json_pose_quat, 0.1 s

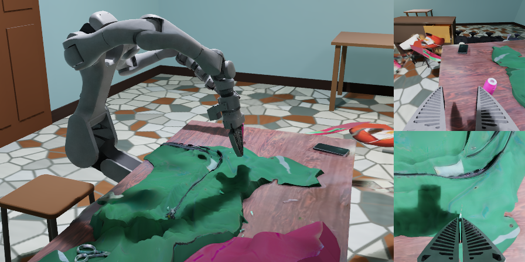R 582 3 88, 25 -2 -97, 15 99 2, 4. L 423 473 168, 81 -11 -58, -14 -99 0, 75. Camera 1014 -1666 808, -32 88 -34, 94 34 0
{"right": {"position": [0.582, 0.003, 0.088], "rotation": [0.127, 0.077, 0.989, -0.002], "gripper": 0.004}, "left": {"position": [0.423, 0.473, 0.168], "rotation": [0.031, 0.886, -0.061, 0.459], "gripper": 0.075}}

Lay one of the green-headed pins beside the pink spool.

{"right": {"position": [0.567, 0.037, 0.087], "rotation": [0.129, 0.018, 0.991, 0.015], "gripper": 0.000}, "left": {"rotation": [0.032, 0.886, -0.061, 0.459]}}
